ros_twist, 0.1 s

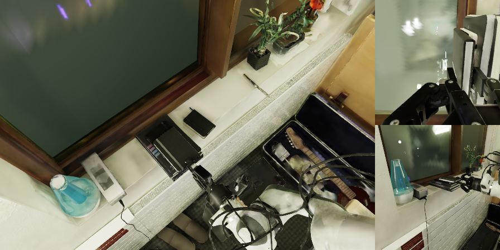R 632 140 66, 100 -3 3, 3 0 -100, 28. Camera 410 350 944, 34 -30 -89, -67 -74 0

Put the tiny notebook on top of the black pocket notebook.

twist: {linear: {x: -0.094, y: -0.084, z: -0.030}, angular: {x: 0.00, y: 0.12, z: -0.10}}
gripper: {position: 0.029}
